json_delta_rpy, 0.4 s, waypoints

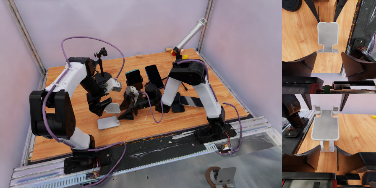R 195 135 58, -3 100 -5, 100 3 2, 46. L 185 219 143, 0 -37 -93, -100 -3 1, 85. Camera -403 163 779, 69 -16 -70, -23 -97 0

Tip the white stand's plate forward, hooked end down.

{"right": {"position": {"x": -3.3, "y": 16.0, "z": -15.5}, "rotation": {"roll": -1.9, "pitch": 1.1, "yaw": -0.5}}, "left": {"position": {"x": 3.9, "y": -6.4, "z": -15.8}, "rotation": {"roll": -0.1, "pitch": -0.9, "yaw": -0.3}, "grip": 1.00}}
